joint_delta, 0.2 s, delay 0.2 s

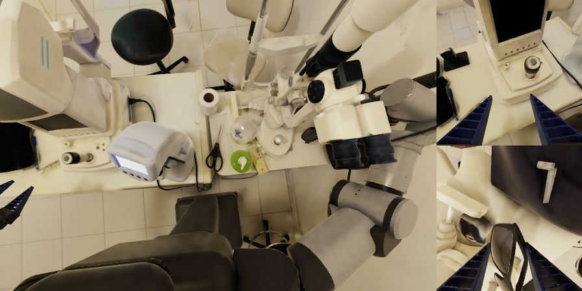R joints -34 -71 0 -47 -73 95 -57, 339 -567 87, 11 11 -99, -87 -47 -15, 55. L joints 66 51 69 -130 125 53 136, 239 419 254, 73 -30 -61, -39 -92 0, 59. Camera 237 -154 761, 10 0 -99, -11 -99 -1

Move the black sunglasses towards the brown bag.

R540541468433566505327459 L500500500500500500500498
